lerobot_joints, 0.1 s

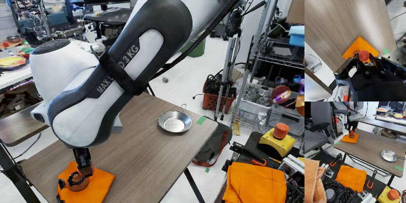R joints 13 45 9 -95 -14 140 -34, 640 245 101, 3 -2 -100, -90 44 -3, 43. Camera 271 405 562, 53 -63 -56, -77 -64 0
{"j1.pos": 13.0, "j2.pos": 44.9, "j3.pos": 9.3, "j4.pos": -94.6, "j5.pos": -13.9, "j6.pos": 140.3, "j7.pos": -33.7, "grip.pos": 49}

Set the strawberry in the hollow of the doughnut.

{"j1.pos": 13.3, "j2.pos": 51.9, "j3.pos": 10.4, "j4.pos": -82.7, "j5.pos": -12.4, "j6.pos": 134.1, "j7.pos": -35.4, "grip.pos": 3}
